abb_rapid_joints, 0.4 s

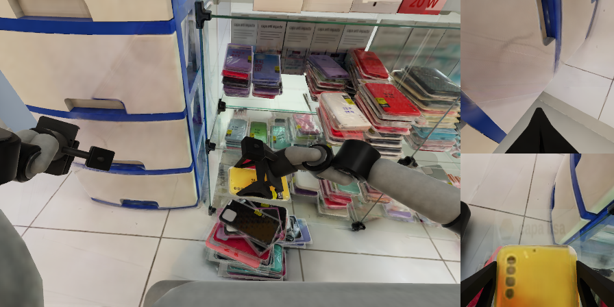R joints -18 54 -40 -134 9 24 -46, 416 29 285, 7 79 -61, 98 6 19, 71. L joints -76 93 -93 -119 -22 27 -21, 439 420 354, 65 28 -70, -76 24 -60, 0. Torso joints 12. Base. Camera 67 58 713, 72 -1 -70, 1 -100 2
T_ROB_R: MoveAbsJ [-18.5,54.0,-40.0,-134.3,8.6,23.5,-45.8], vmax, fine, tool0;
T_ROB_R: g_MoveTo 71.1;
T_ROB_L: MoveAbsJ [-75.5,93.3,-93.5,-118.8,-21.6,26.7,-20.8], vmax, fine, tool0;
T_ROB_L: g_MoveTo 0.0;
Set_torso [11.9];
Set_base [0.0,0.0,0.0];

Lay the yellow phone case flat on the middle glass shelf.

T_ROB_R: MoveAbsJ [-34.1,48.2,-37.0,-130.9,23.1,40.4,-53.0], vmax, fine, tool0;
T_ROB_R: g_MoveTo 60.1;
Set_base [-0.3,-0.1,0.0];
